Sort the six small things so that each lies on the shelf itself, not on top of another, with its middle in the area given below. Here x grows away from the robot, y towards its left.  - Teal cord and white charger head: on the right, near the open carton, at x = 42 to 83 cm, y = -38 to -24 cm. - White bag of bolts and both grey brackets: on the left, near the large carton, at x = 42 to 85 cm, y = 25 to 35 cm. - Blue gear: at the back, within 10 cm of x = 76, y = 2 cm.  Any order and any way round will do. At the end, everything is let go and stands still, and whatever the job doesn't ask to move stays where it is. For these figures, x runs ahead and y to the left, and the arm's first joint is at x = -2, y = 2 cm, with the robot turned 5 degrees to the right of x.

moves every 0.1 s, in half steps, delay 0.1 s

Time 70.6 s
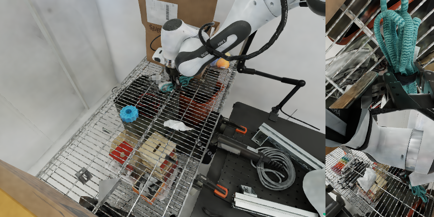C553 R515669413509599514531510406043e592537351

R493502513507496502527
R496504513507498502517
R497506508507498502507
R497506506
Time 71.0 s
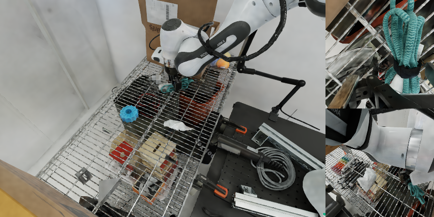C553 R514669415509598516533512406071e591538350

R497504500
hold
hold
hold
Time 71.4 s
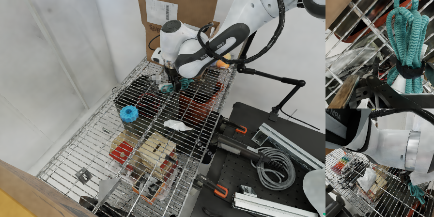C553 R513669415508598518533514407071e590538350

hold
hold
R504478490499500501518
R506458483499500501518
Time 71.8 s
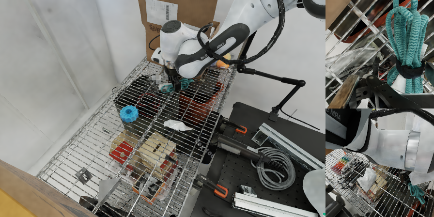C553 R513669415508598518533514407073e591537350

R506420455497502500515
R507388427497502500505
R512386380493518504500
R523398343489534506500
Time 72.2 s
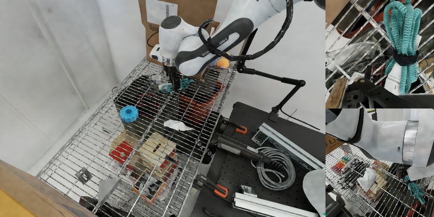C553 R510660410506598518530516406088e592530347

R537432314486548508500
R545460303484552510500
R551480297483556511500
R552486298481556510500
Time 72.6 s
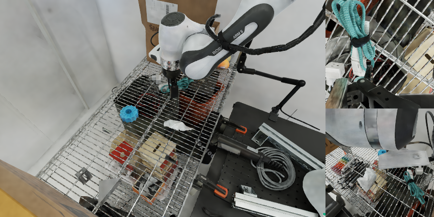C553 R511654384503599511506511401088e594517340

R551486311483554508500
R548482325484550507500
R541480362489542503500
R537480394493532501500
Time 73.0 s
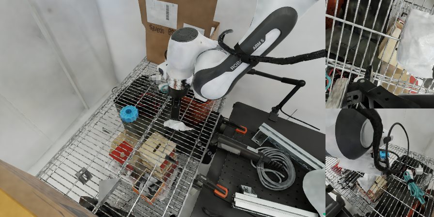C553 R515655358500600502481502402088e596509334

R528480437496520499500
R520480466497512500500
R514482483499506499500
R510484490
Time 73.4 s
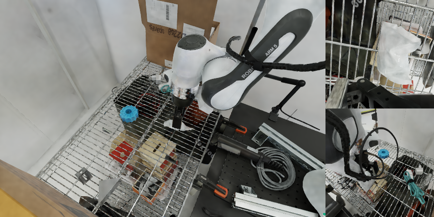C553 R517654351500600500473500404088e596506330

R509486492
R509486492
R509486492
R507488493
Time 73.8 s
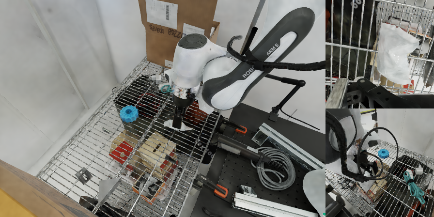C553 R517653351500600500471500404088e596505329

R506492497
R504498499
R504502501
R503504503
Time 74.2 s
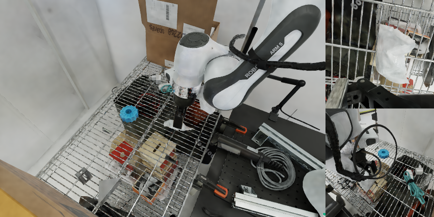C553 R518652350500600500471500404088e597504328

R501504501
R500504503
hold
hold
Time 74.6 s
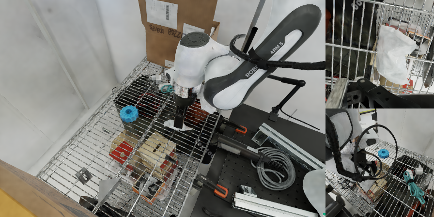C553 R518652350500600500472500404088e597503328

R497502500
R497502500
R496502501
R496502501
R496502501
R496502501
R496502501
R496502501
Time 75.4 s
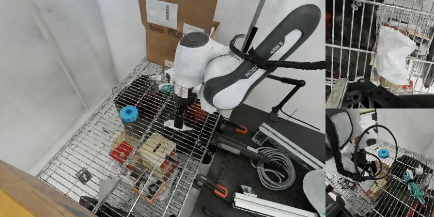C553 R518652350500600500472500404088e597504328

hold
hold
hold
hold
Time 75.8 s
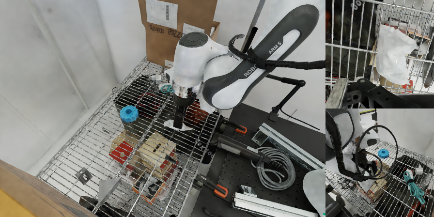C553 R518652350500600500472500404088e596505329

hold
R496516504
R491534508500504500500
R491564508
R493590510
R491598506
R489596503
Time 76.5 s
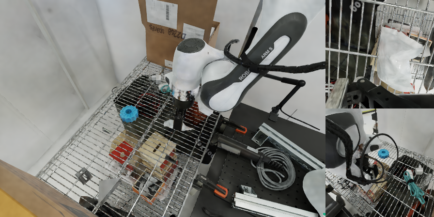C553 R519661351502600498471499404088e593509332

R490578501504502504500
R491560503504502504500
R490536504506502506500
R489518506506502506500
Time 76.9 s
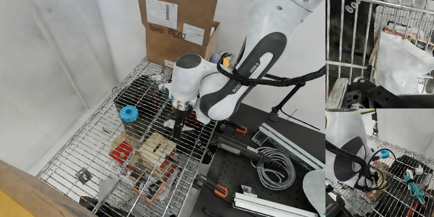C553 R519671350502600497471498404088e589516336

R490508507507502504460
R491504506507502504460
R493502504507502504460
R493502504506502503460
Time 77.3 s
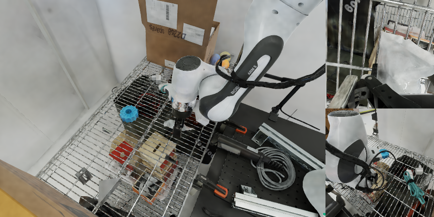C553 R518672351501600498471499404064e588517337

R496500501504502501460
R499500499501500501460
R503500494501500501460
R504500496501500501463
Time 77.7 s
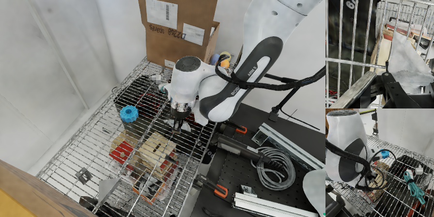C553 R517672352500600500470500404037e587517336

R504498496500500500464
R504496496500500500464
R506494497
R506494497
R506482497
R506472497
R503448494
R503426492
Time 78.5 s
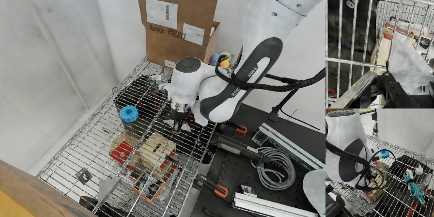C553 R516671352500600500471500404036e588516335

R506412486
R513408485
R520430486
R524452490
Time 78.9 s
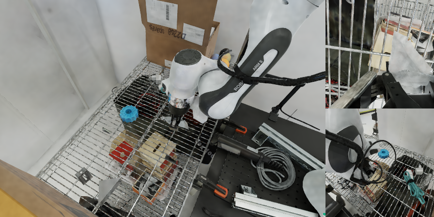C553 R513662350498600501469500405036e590512333

R527470493497498494490
R526482495496498496490
R523484495496498496490
R520484495
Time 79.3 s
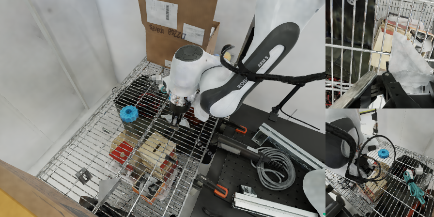C553 R515660350499600501469500405036e592509331

R517484497
R510486499
R506490500
R501496499
